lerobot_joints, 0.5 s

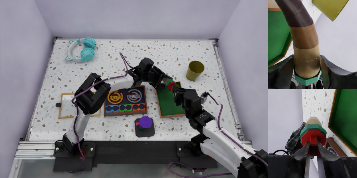R joints 27 45 17 1 23 98, 283 -200 141, 90 1 -43, -42 -7 -90, 14. L joints -45 124 86 4 23 -96, 338 -175 113, 25 -81 -53, 51 -36 78, 49. Camera -170 24 964, 48 -1 -88, 0 -100 1
{"right_j1.pos": 27.0, "right_j2.pos": 45.4, "right_j3.pos": 17.2, "right_j4.pos": 1.0, "right_j5.pos": 23.5, "right_j6.pos": 98.3, "right_grip.pos": 16, "left_j1.pos": -45.1, "left_j2.pos": 124.4, "left_j3.pos": 85.6, "left_j4.pos": 3.9, "left_j5.pos": 23.4, "left_j6.pos": -96.5, "left_grip.pos": 57}

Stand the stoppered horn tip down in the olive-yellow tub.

{"right_j1.pos": 29.1, "right_j2.pos": 33.6, "right_j3.pos": 18.1, "right_j4.pos": -11.6, "right_j5.pos": 24.9, "right_j6.pos": 99.0, "right_grip.pos": 0, "left_j1.pos": -45.0, "left_j2.pos": 124.3, "left_j3.pos": 85.6, "left_j4.pos": 4.1, "left_j5.pos": 22.6, "left_j6.pos": -96.7, "left_grip.pos": 8}
